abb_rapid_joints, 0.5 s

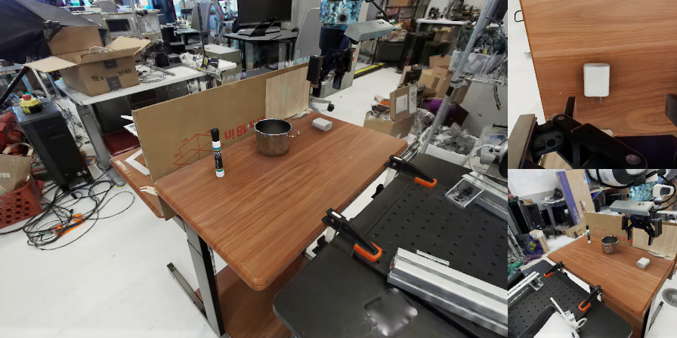R joints -7 24 -7 -117 3 143 -15, 588 -147 118, 2 -2 -100, 2 100 -2, 87. Camera 199 449 347, 63 -52 -58, -65 -76 -2
MoveAbsJ [-6.9,24.3,-7.1,-116.6,3.4,142.6,-14.7], vmax, fine, tool0;
g_MoveTo 87.2;

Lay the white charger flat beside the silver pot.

MoveAbsJ [-5.9,16.8,-6.8,-121.5,2.9,138.9,-13.8], vmax, fine, tool0;
g_MoveTo 87.0;
